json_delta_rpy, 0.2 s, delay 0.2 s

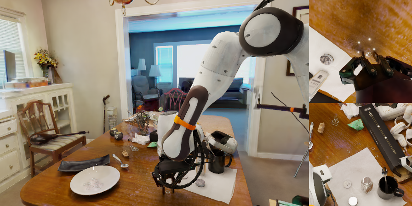R 493 -88 13, 0 0 -100, 76 64 0, 38. Camera 225 542 535, 45 -87 -20, -89 -46 -1

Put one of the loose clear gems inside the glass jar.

{"arm": {"grip": 0.00}}
